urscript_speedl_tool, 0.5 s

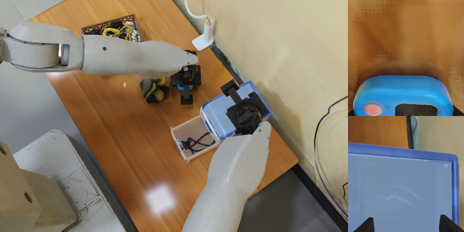R 200 903 311, 9 80 60, 81 -41 43, 49. L 23 1075 460, -1 99 14, -100 -1 -3, 61. Camera 1089, -2 96 29, 100 2 0

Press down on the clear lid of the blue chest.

speedl(in_tool([0.000, 0.000, -0.001, 0.00, 0.00, 0.00]), a=5) # right
rq_move(114) # right
speedl(in_tool([0.023, 0.014, -0.117, 0.04, -0.01, 0.24]), a=5) # left
rq_move(98) # left
